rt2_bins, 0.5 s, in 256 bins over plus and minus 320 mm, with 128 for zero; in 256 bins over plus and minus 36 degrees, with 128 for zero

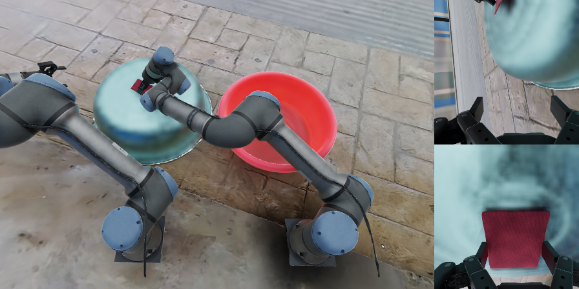R 708 415 217, 19 52 -83, -94 35 0, 72. L 694 754 291, 62 -64 -46, -36 29 -89, 87. Camera -116 46 1137, 48 -1 -88, 2 -100 2

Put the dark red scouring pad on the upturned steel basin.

0 128 128 126 128 127 128 1 128 128 128 128 128 128 0
